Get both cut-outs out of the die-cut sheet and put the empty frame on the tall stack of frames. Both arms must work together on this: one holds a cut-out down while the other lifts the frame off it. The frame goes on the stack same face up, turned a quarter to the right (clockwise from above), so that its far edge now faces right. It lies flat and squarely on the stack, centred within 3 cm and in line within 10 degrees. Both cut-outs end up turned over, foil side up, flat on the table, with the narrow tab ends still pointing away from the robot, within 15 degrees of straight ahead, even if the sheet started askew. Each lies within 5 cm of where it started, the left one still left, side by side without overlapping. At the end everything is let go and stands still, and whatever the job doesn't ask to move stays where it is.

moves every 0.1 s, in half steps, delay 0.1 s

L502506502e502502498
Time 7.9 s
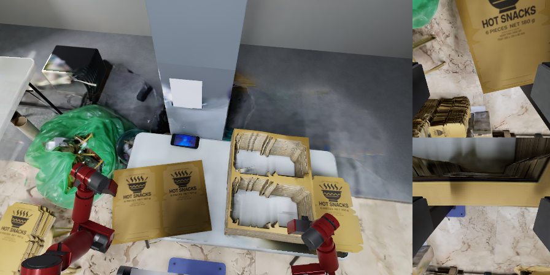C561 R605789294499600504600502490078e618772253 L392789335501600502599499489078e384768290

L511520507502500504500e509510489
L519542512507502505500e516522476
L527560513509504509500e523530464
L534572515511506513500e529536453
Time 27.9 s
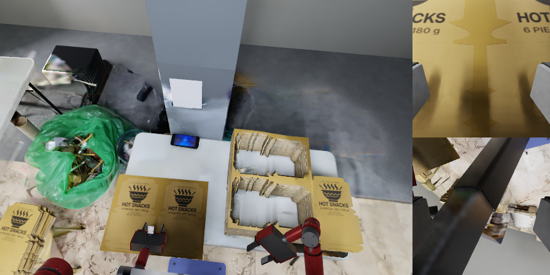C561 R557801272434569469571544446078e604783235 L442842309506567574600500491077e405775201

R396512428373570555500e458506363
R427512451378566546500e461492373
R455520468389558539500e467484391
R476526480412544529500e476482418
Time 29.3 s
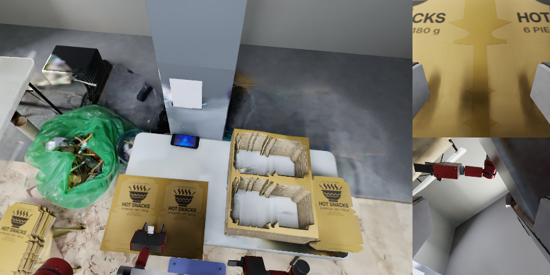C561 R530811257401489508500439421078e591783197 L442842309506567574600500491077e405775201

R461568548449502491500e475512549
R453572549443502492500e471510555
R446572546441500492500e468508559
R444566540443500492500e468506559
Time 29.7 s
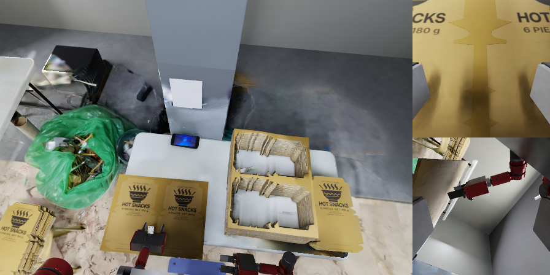C561 R523825266401499511495415447078e586785205 L442842309506567574600500491077e405775201

R443560534445500491500e470502557
R446552523451498491500e473500551
R453542517459498492500e476498543
R465528512471500495500e483498532
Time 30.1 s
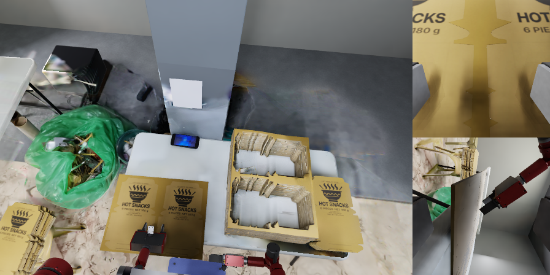C561 R510840273401512508487401491078e580785218 L442842309506567574600500491077e405775201

R479514508483500496500e490498517
R492504501e497500506
hold
hold
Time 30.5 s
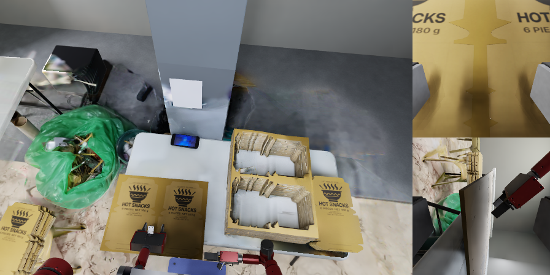C561 R506843274401516507484401501078e578785221 L442842309506567574600500491077e405775201

hold
hold
R490508501500500500485 L500506500
R480514500500500500485 L500514500
R484510500500500502494 L500512502
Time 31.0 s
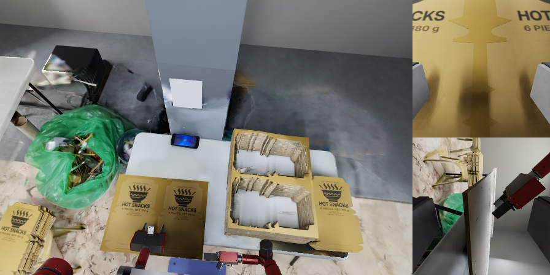C561 R505845274402516507484401502067e578785222 L442843309506567574600500492077e405775201

R484508500500500502482 L500508502
R482512502502500500483 L500510502
R482510500502500500478 L500508500
R486508499500500500483 L500504500
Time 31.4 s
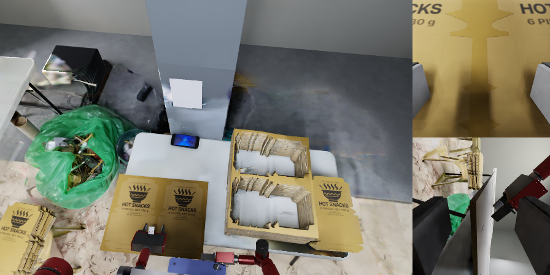C561 R501847274401516507484401501043e577784226 L442845309506567574600500492077e404776202

R490506501500498500478 L500504500
R492504501500498500482
R496500502500500500477 L498502502
R498500500500500500482
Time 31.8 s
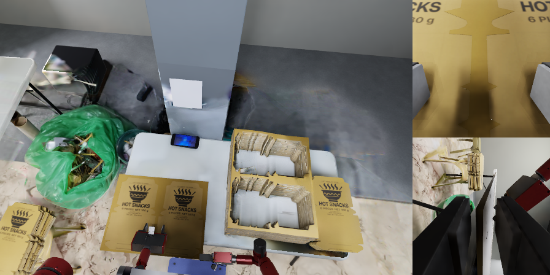C561 R499848274401516506484401501012e576784228 L442845309506567574600500491077e404776202

R500494500500500504495
R500486500501500508495
R500480500501500508495
R500478500503500508495
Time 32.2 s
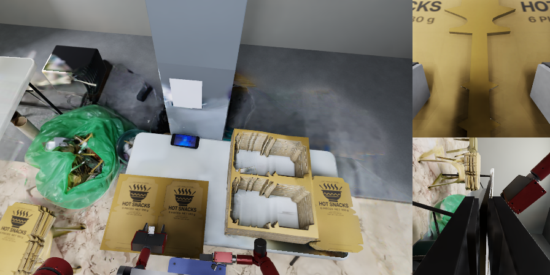C561 R499846274401512506488401502006e576784229 L442845309506567574600500491077e404776202

R500478498503500508495
R500480496501500508496
R499482492501500508496
R499482492501500508496
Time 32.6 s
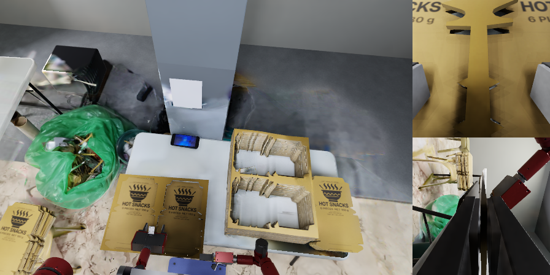C561 R499841273400506507494400501004e576784228 L442845309506567574600500491077e404776202

R499484492501502508496 L500492498
R499488492503504506496 L500484500
R499488492502502504496 L500476500
R499488492500502504496 L500472500
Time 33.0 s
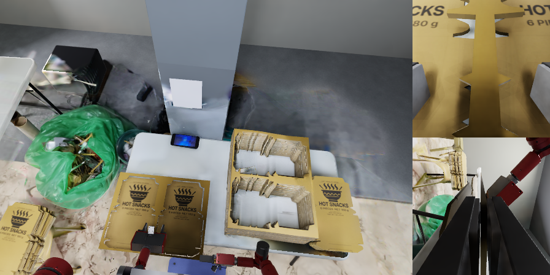C561 R499838272400501508499400501005e576784226 L442843309506567574600501491077e404776201

R500492496 L502484498
R498496496500502504496 L502484498
R498494496 L500478500
R500494498502502504496 L500478500
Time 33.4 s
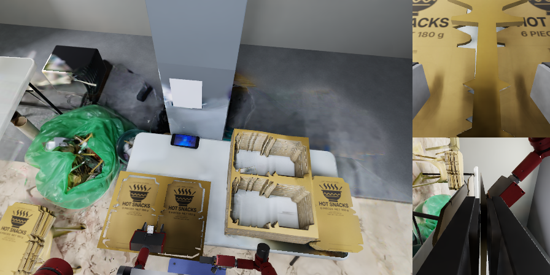C561 R499837271400499509501400501005e576785224 L442839309506567574600501491077e405775200

R500496498 L500480500500500500484
L502482500500500500484
L502482500500500498495
L500484500
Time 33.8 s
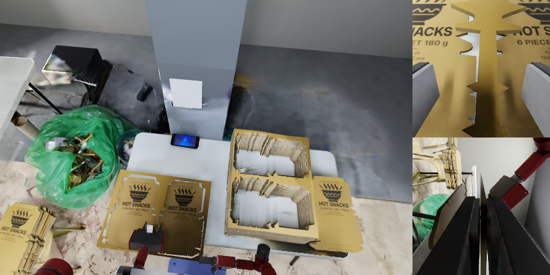C561 R499836270401497510503400500005e576785223 L442835309506567574600501491063e406774199

L500486500
L500490500
L502490500500500500483
L502490500500500500483
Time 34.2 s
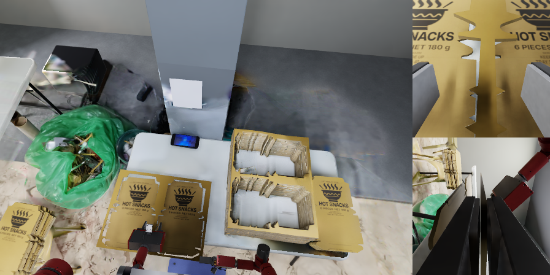C561 R499836270401497510503400500005e576785223 L442832309506567574600500491057e406773198

L500490500500500500494
L500490500
L500492500
L500494500
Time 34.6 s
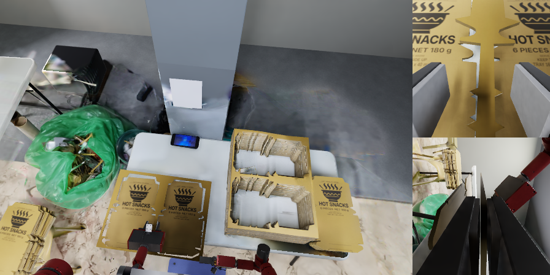C561 R499836270401497510503400500005e576785223 L442830309506567574600500492046e407773197

L500494500
L502494500
L502494500
L500496500
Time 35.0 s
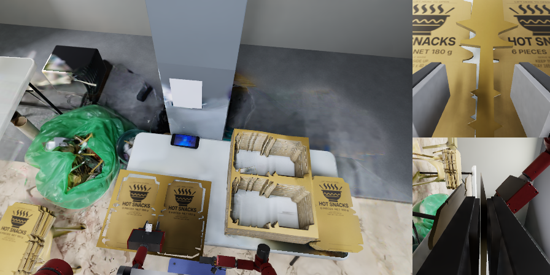C561 R499836270401497510503400500005e576785223 L442829309506567574600500492046e407773197

L500496500
L500494500
L500494500
L500496500e492504503
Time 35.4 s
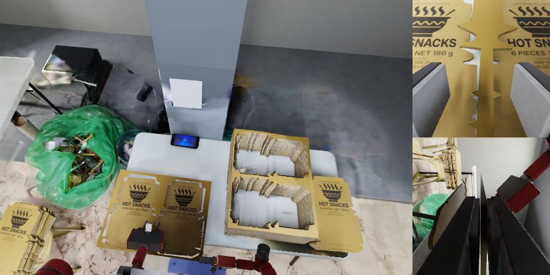C561 R499836270401497510503400500005e576785223 L442828309506567574600500492046e407773197

L502496500e492506503
L502494500
L500494500
L500496500
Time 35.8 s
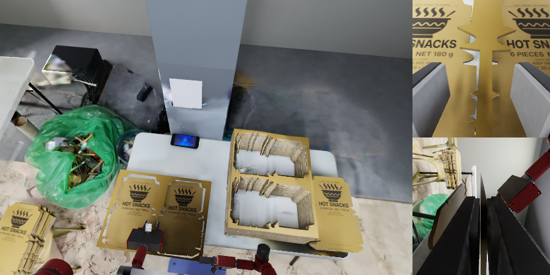C561 R499836270401497510503400500004e576785223 L442827309506567574600500492046e406773197

hold
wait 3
L496504478496500504500e497494488
L484510421487498513500e484476459
L474512362478496520500e471454431
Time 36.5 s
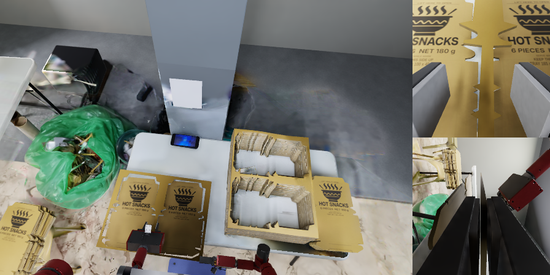C561 R499836270401497510503400500004e576785223 L441827305504569572600503492046e405771194

L467500334476494520500e466438417
L467486351479494516500e469436427
L478486398485496512500e479454452
L492494459494498505500e492482483
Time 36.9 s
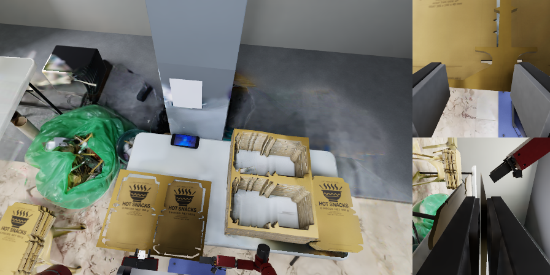C561 R499836270401497510503400500004e576785223 L434826277491578562599515495046e400761181

L499498492
hold
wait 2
L502502498500502502500e500502502
L504508496501506508500e496506504
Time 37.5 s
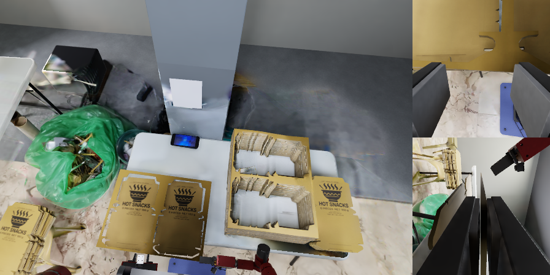C561 R499836270401497510503400500004e576785223 L433825272489579560598517495046e398759179

L503514494501510514500e493514511
L503520492504516520500e485520516
L503526490507520527500e480526520
L499530488509524533500e476530526
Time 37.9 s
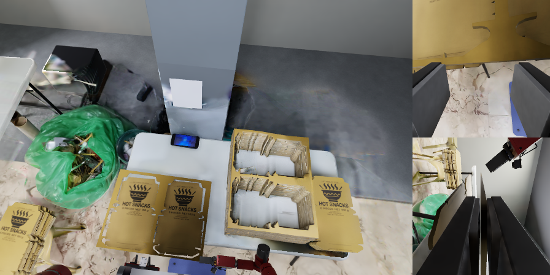C561 R499836270401497510503400500004e576785223 L434828270486577562596527488046e397761181

L493532491514526537500e473532531
L485532493518528540500e472534537
L480532498520532544500e468536541
L472530501523532546500e466536546
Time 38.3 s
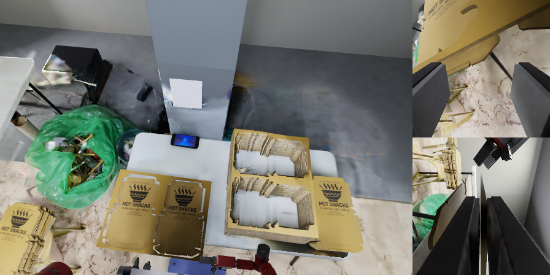C561 R499836270401497510503400500004e576785223 L432835268478566572581553476046e391768187

L466526505527532546500e467536550
L463524510528534543500e467532552
L459522514528534541500e467530552
L457518514528532539500e469528553
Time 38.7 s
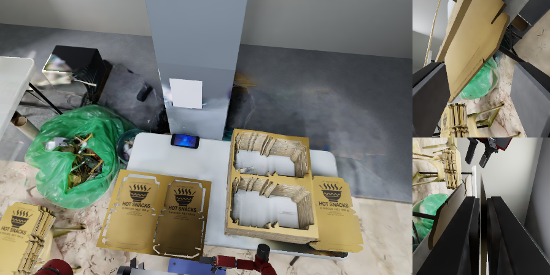C561 R499836270401497510503400500004e576785223 L424841268481539590547584473046e383775198

L455514514528530537500e471524553
L455512514525530534500e471520551
L457510514523528530500e473516549
L459508514519526526500e476514545
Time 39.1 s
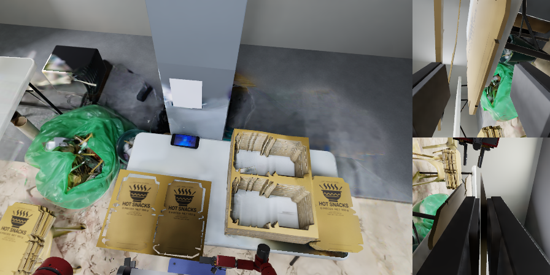C561 R499836270401497510503400500004e576785223 L415843270495517598518597484046e377780208

L465506514514522521500e477510536
L469504509512518517500e485508530
L477502506509512511500e492506523
L486500505507506507500e497504514
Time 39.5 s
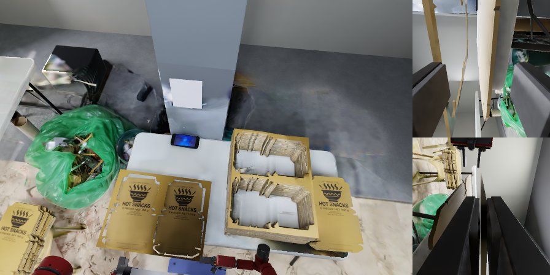C561 R499836270401497510503400500004e576785223 L408844272508507599502600493046e373782215

L496500504e501502506
hold
hold
hold
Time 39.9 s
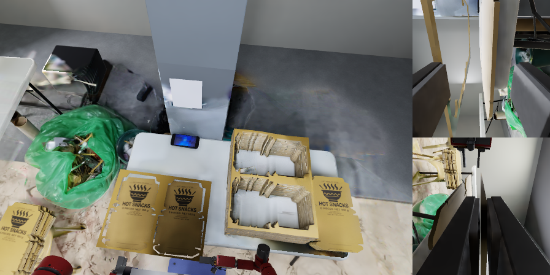C561 R499836270401497510503400500004e576785223 L407844273510505599499600495046e373782217

hold
R504498502e499500494
R513490505504502500496e502500484
R523480506506506501496e507502469
R530468501510506503496e512502459
R534454497512504503496e513500452
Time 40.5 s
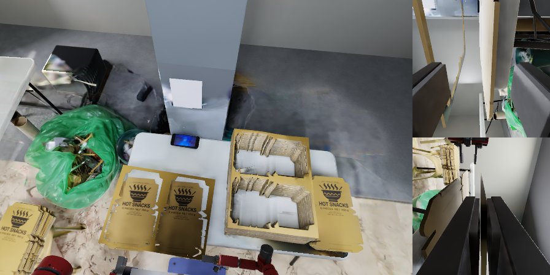C561 R502832272401496513504400495004e576785219 L407844273510505599499600495046e373782217

R533442491513502505496e515498446
R528432483515500507496e515496444
R524426476515498509496e515494444
R517424468515498509496e513492448
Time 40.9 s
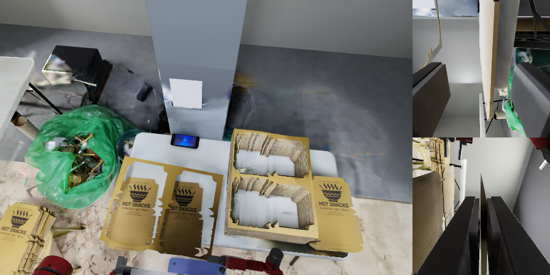C561 R509819270401489513509402484004e579784209 L407844273510505599499600495046e373782217

R511432467513498507496e511492453
R507448471509496507496e509492467
R504468481504496504496e504496483
R501488494e501498492
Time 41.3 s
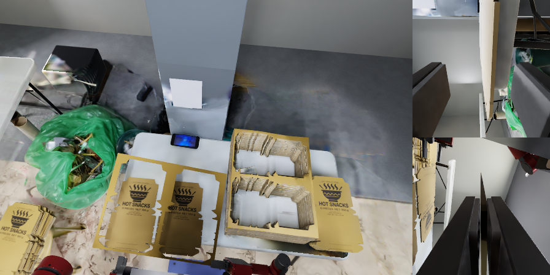C561 R511805264402483510514404476004e581783200 L407844273510505599499600495046e373782217

hold
hold
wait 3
R500498502502502502496e500500498
R501490512504510504496e503498490
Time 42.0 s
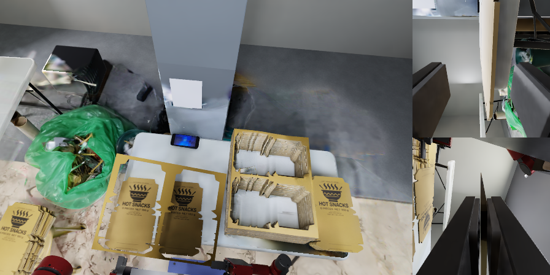C561 R511804264402483509515404476004e582782199 L407844273510505599499600495046e373782217

R504478522509520505496e508494477
R507468527513528507496e513490469
R513460533513534507496e518488460
R520454536511540507496e520484456
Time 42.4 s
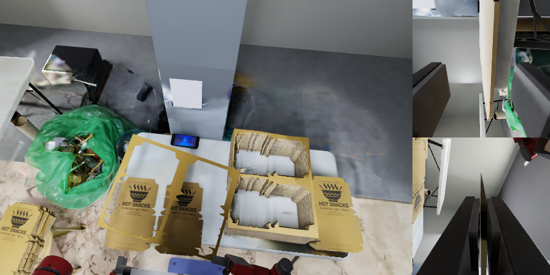C561 R512799270406477525513407466004e584781194 L407844273510505599499600495046e373782217

R526454538509544507496e521480452
R531458533505544506496e523476449
R535464529498544504496e525474447
R536474523490544503496e525470447
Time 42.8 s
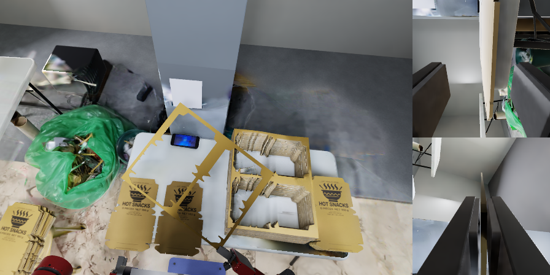C561 R519789279421471554505409458004e588777184 L407844273510505599499600495046e373782217

R534488515484538500496e523468449
R531500505480534496496e523466451
R526508495476528496496e522466456
R517516486474520497496e520468462
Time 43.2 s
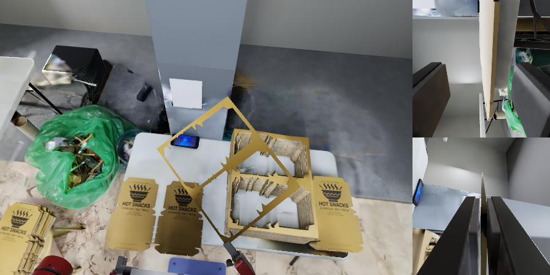C561 R526786283440480578493405471004e593770174 L407844273510505599499600495046e373782217

R510522481473514495496e517470468
R504522480478510496496e514474475
R500516482484506498496e510482481
R501510488488502497496e507488489
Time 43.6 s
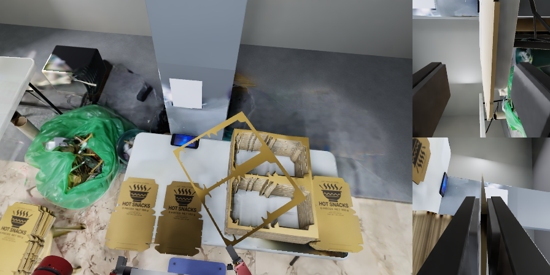C561 R528790280448495585489401488004e596765168 L407844273510505599499600495046e373782217

R501504494e504494496
hold
hold
hold
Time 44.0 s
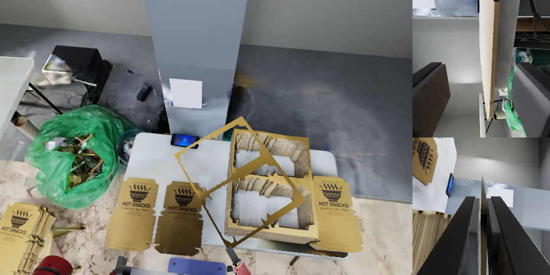C561 R529791278449500586488401493004e597763166 L407844273510505599499600495046e373782217

hold
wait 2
R503500512500508502496
R506500523500514504496
R509500529501516506496
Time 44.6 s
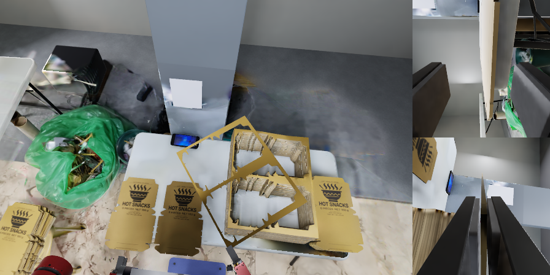C561 R529791280452500588488401493004e594763166 L407844273510505599499600495046e373782217

R509498525500514504496e437494494
R509498525498516504497e431490495
R509498529499520506496
R509500529499520506496
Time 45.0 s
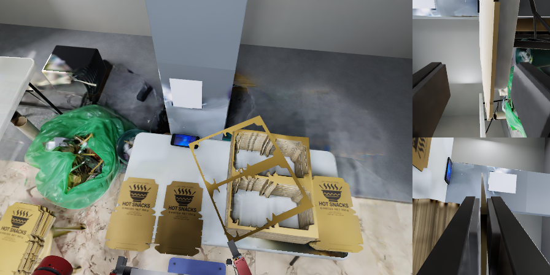C561 R531791285461499592490401494004e583762165 L407844273510505599499600495046e373782217

R506498520498514504496
R506498520500514504496
R509500525501520506496
R508500523499520506496e429482513
